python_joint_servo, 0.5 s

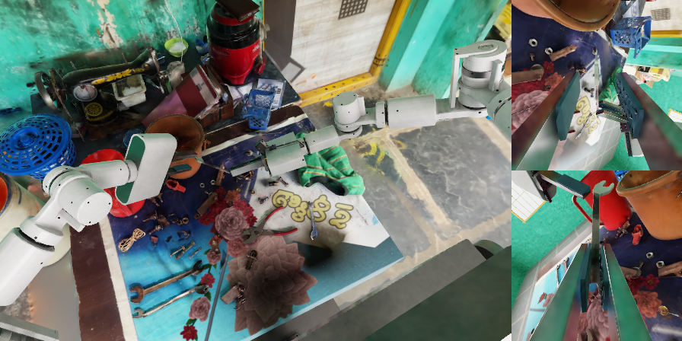R joints -19 66 -11 -71 -1 -25 108, 499 -59 160, 23 93 -28, 74 -36 -58, 7. L joints -142 -79 154 -86 -58 54 -83, 553 46 208, 26 -70 -66, 27 -61 75, 32. Camera 92 96 893, 45 -24 -86, -46 -89 0
right.servo_j([-0.328, 1.157, -0.185, -1.234, -0.019, -0.428, 1.887])
right.gripper.move(0.007)
left.servo_j([-2.480, -1.372, 2.680, -1.509, -1.012, 0.944, -1.451])
left.gripper.move(0.032)

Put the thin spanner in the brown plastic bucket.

right.servo_j([-0.329, 1.156, -0.187, -1.252, -0.017, -0.410, 1.884])
right.gripper.move(0.000)
left.servo_j([-2.462, -1.408, 2.623, -1.497, -0.992, 0.991, -1.429])
left.gripper.move(0.031)
